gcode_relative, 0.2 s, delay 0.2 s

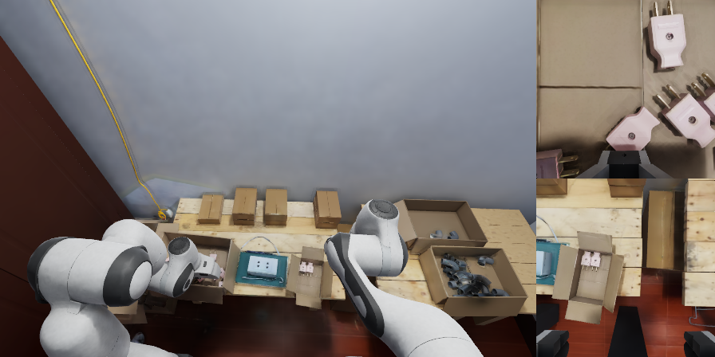R 331 -303 309, 0 2 -100, 2 -100 -2, 78. L 330 257 47, 0 0 -100, -5 -100 0, 0. Camera -41 -50 1140, 63 3 -77, 5 -100 0

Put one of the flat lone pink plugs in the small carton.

T2 G91 G1 X-0.2 Y0.0 Z-1.7
